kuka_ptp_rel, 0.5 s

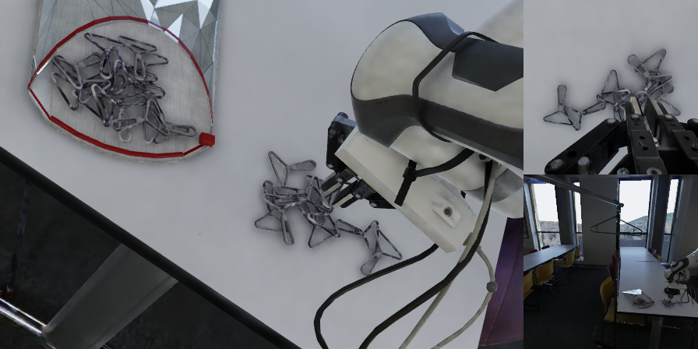R joints -23 35 -5 -104 6 140 14, 583 -300 83, 2 0 -100, 71 70 1, 12. Camera 302 210 696, 38 -52 -76, -22 -85 47

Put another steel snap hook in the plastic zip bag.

PTP_REL {A1 3.29, A2 -0.13, A3 2.55, A4 -0.92, A5 -1.75, A6 2.17, A7 -1.79}
GRIP(0.0)
